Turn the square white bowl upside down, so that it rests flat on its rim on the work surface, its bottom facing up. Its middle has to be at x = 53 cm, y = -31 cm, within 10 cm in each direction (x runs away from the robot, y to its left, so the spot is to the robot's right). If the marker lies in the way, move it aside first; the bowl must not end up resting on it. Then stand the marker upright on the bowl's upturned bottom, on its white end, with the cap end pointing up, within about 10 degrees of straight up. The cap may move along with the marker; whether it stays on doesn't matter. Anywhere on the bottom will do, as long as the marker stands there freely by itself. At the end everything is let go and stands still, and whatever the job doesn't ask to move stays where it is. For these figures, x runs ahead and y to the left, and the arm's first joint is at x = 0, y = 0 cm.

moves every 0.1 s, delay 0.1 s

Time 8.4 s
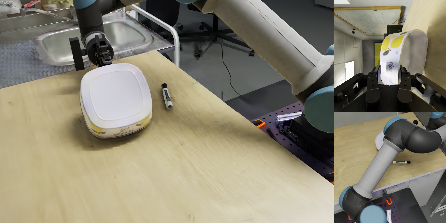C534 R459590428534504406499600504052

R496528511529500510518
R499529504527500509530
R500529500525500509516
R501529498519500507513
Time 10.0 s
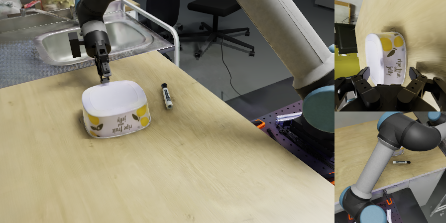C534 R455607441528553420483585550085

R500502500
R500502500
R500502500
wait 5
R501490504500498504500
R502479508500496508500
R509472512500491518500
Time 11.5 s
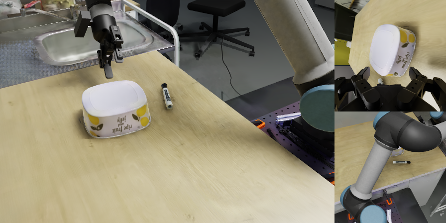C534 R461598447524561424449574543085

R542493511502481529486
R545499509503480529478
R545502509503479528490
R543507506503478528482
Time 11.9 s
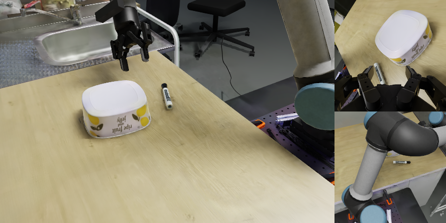C534 R476597450518570431417549528065

R541509504504478527491
R536513499504477526484
R532516497505477525493
R523519492504481520493
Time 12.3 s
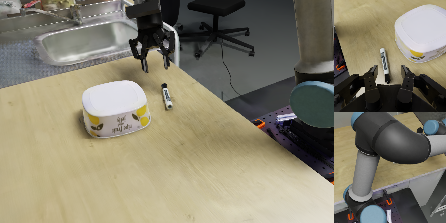C534 R490601452512578438402517503047

R517521489504485515500
R508514491502493508500
R504506495501497503500
R501499498
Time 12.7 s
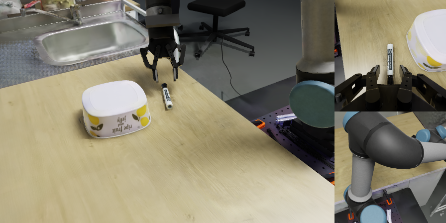C534 R495608449508582443401500487044

R501499498
hold
hold
R500506495
R501514491
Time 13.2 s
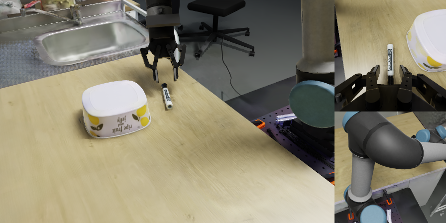C534 R495608449508582443401501487044

R501519488
R502519488
R502516489
R502515490
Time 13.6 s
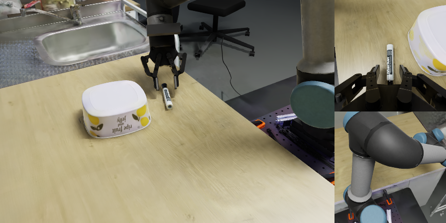C534 R496614445507582443401500487044

R501510493500500500460
R501506496499500500460
R500502498499500500460
R500501499499500500475
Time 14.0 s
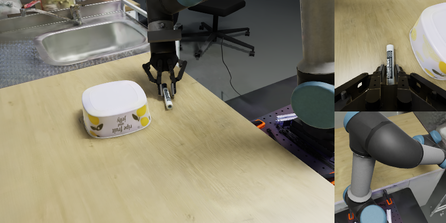C534 R496616443507582443401500487021

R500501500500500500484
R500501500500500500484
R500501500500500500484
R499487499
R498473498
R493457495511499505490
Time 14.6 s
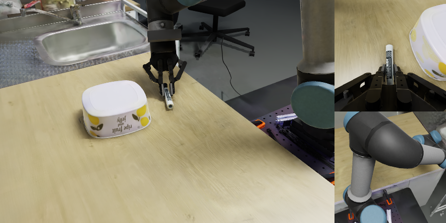C534 R496613443507582443401500487016

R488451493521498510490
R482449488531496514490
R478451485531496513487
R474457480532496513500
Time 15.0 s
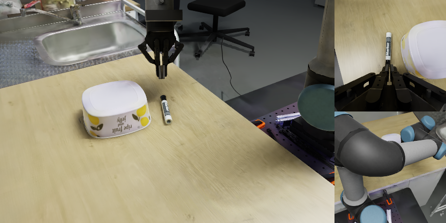C534 R490596439497596471402491482001

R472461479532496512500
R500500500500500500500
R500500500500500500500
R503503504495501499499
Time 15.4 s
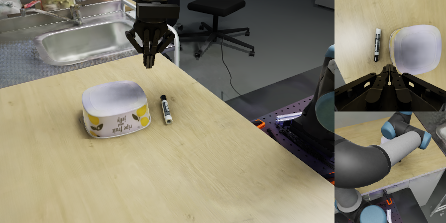C534 R487592438493598482403490480001

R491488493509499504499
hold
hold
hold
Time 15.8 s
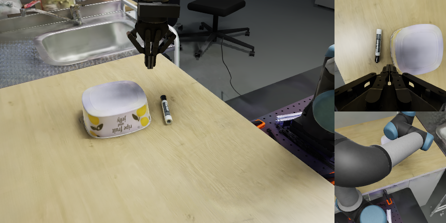C534 R485589436490599490403488478001

hold
R502501501495500499499
R505504503490501498499
R509509506484502496514
R512512509481502495507
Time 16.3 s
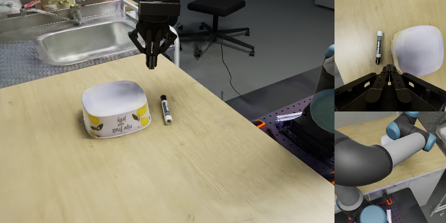C534 R487590436492598480403488480002

R514517509480502494519
R515520509480502494508
R514525503481502494525
R513528499480502494514
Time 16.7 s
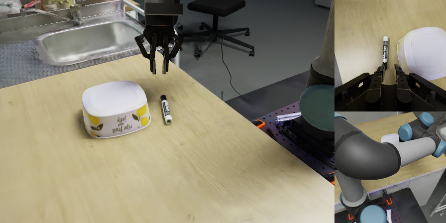C534 R492596439498591459402491485022

R508530491485501495511
R506530487489501496500
R503520489495500498500
R502509495497500499500
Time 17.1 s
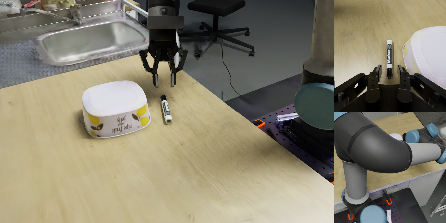C534 R495607435502582443401494488035

hold
hold
hold
hold
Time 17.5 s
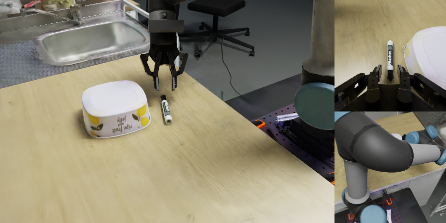C534 R495607435502582443401494487035

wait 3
R500508495
R501515489
R501519486
R501518486
R501516488
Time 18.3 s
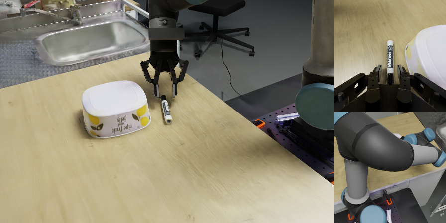C534 R495612432502582443401494488035

R502515488
R501509492500499500465
R501505495500499500465
R501502497500499500468
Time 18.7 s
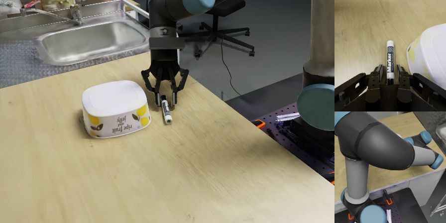C534 R495616429502582443401494487024

R501501498500500500484
R501501498500500500484
R501501498500500499484
R501501498
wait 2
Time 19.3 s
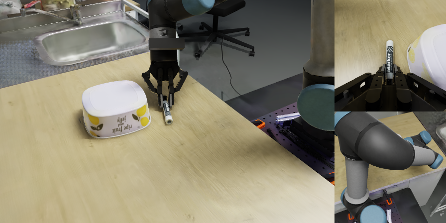C534 R495616429503582443401494487016

hold
R500487499
R499473498
R493456497511499505490
R488450497522498510490
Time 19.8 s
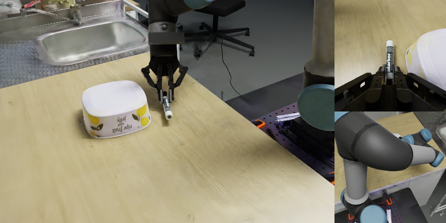C534 R495609429502583444401494487016

R482447495531498514490
R479450494532498513490
R475455491532497512490
R473458491532497511490
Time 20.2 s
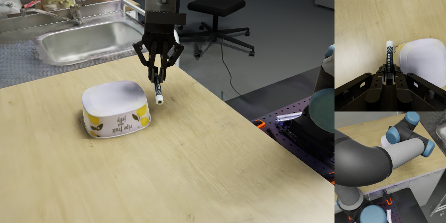C534 R487591427489597481403485479016

R471464490533497510490
R470467490533497510490
R469474489534497509490
R469478490533497509490
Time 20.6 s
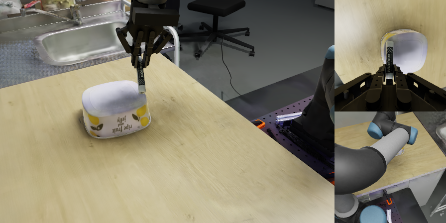C534 R478581424479597515406484470016

R470486490534498507490
R472490491533498507490
R476498492534499505490
R479502493534499505490
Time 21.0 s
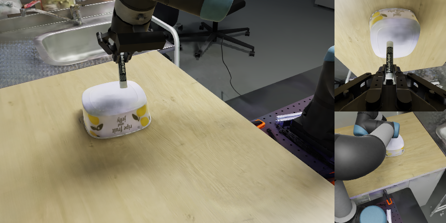C534 R467576421469577557408492461016

R484510494527500503490
R488515495520500503490
R494511497509500502490
R497504498504500501490
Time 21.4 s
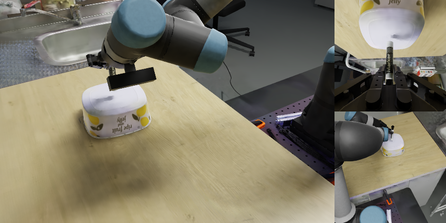C534 R463581419467557576408500460016

hold
hold
hold
hold
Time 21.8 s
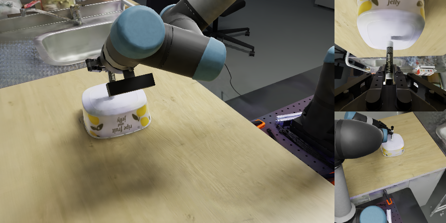C534 R463581419467557576408500460016

R500503499
R500507499
R500510500
R500510500
R500509500
R501508500
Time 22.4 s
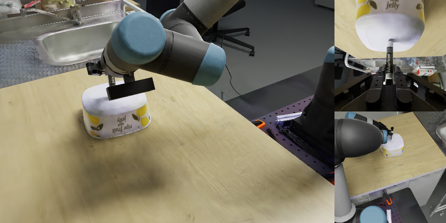C534 R462584419467557576408500460016

R501505500
R501503500
R501502500
R501502500
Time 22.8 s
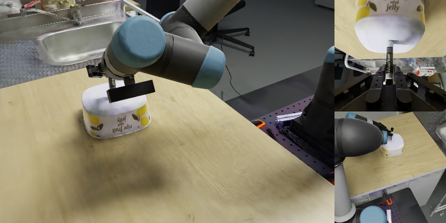C534 R462585419467557576408500460016

R501502500
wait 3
R500501500500500500515
R500501500500500500515
R500500499500500500530
R500500499500500500521
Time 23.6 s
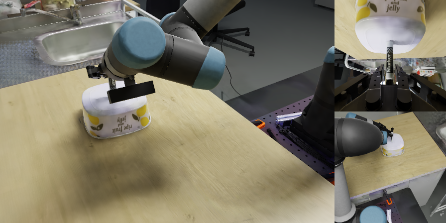C534 R463585419467557576408500460031

R504493491500500500515
R508486483
R513475470
R515470464
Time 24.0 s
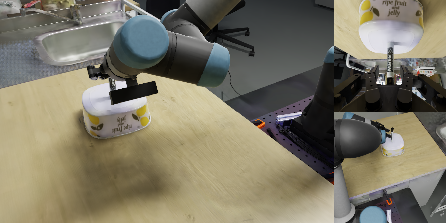C534 R465583415468557576408501460046

R514469463
R513472467
R507481481
R503489492
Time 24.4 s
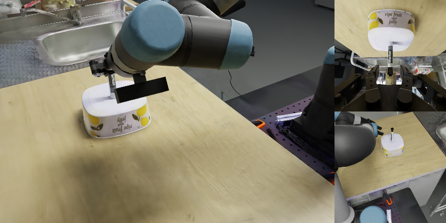C534 R470573402468557576408501460046

R499495500
R499496500
R499496500
R499496500
R499497500
R499498500
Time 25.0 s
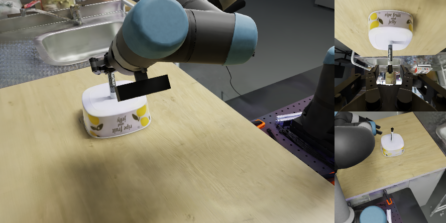C534 R470573402467557576408500460046

hold
hold
hold
hold
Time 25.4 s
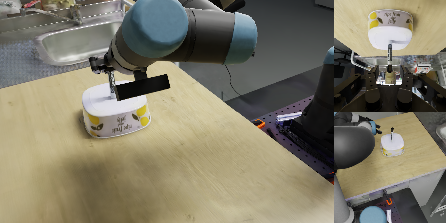C534 R470572402467557576408500460046

hold
hold
hold
hold
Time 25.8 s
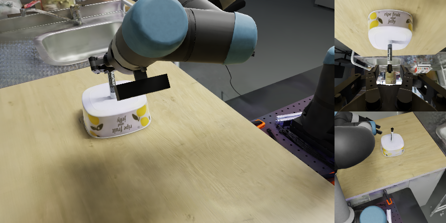C534 R470572402467557576408500460046

hold
hold
hold
hold
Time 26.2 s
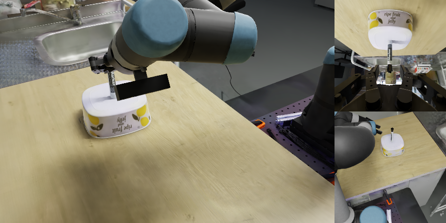C534 R470572402467557576408500460046

done
